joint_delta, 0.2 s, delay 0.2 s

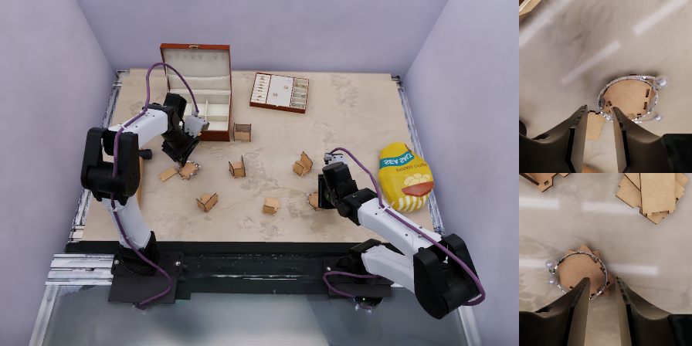R joints 28 59 23 -18 14 18, 218 -220 34, 60 5 -80, 9 -100 0, 27. L joints -9 106 70 -44 5 26, 334 254 32, 16 -11 -98, -58 -81 0, 27. Camera -193 -7 960, 47 0 -88, 3 -100 2

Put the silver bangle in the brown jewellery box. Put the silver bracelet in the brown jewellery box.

R499508486521502503499 L496511485529498491499
